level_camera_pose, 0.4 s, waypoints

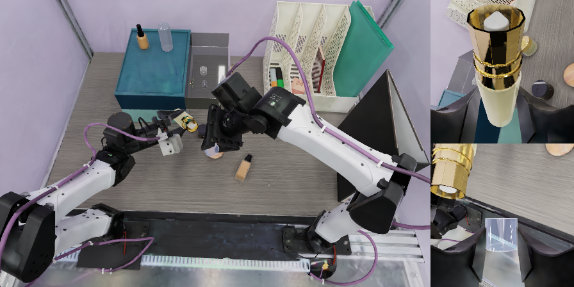R -2 604 323, -47 84 28, 88 46 8, 37. L -83 639 428, 89 8 45, 24 76 -60, 41. Camera 834, 1 88 48, 100 -1 0
R499651331453584528588546508037 L479660357589508545524576440041

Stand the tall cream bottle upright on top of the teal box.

R501648374440568542577535553000 L468643365577504564549561437000
